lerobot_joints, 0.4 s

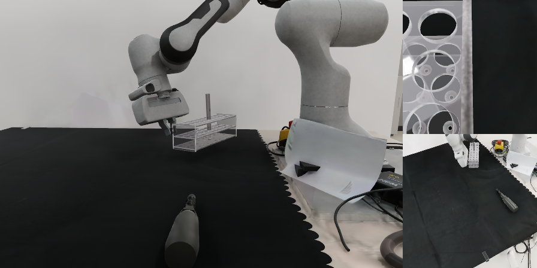R joints 96 -49 -117 -133 -47 120 -88, 400 -102 91, -35 19 -92, 51 86 -1, 5. Camera 255 797 272, 6 -98 -21, -100 -6 0
{"j1.pos": 95.6, "j2.pos": -49.0, "j3.pos": -116.5, "j4.pos": -133.4, "j5.pos": -47.0, "j6.pos": 119.9, "j7.pos": -87.6, "grip.pos": 6}

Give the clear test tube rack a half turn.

{"j1.pos": 97.1, "j2.pos": -50.2, "j3.pos": -117.2, "j4.pos": -135.1, "j5.pos": -52.2, "j6.pos": 120.2, "j7.pos": -91.9, "grip.pos": 0}
